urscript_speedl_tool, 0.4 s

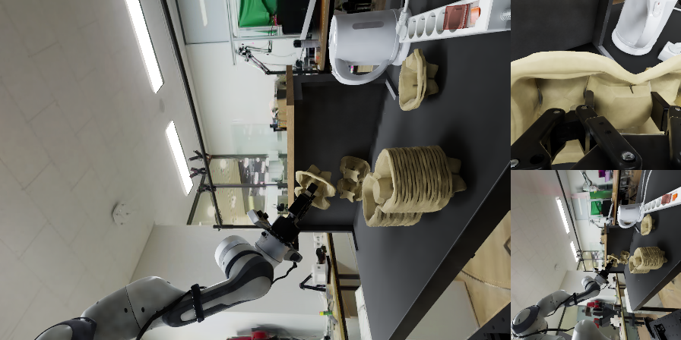R 850 71 -55, 1 59 -81, -98 -14 -12, 56. Camera 298, 99 -11 -13, 11 99 0

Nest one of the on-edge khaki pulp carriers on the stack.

speedl(in_tool([0.023, 0.105, -0.091, -0.01, -0.78, -0.16]), a=5)
rq_move(207)
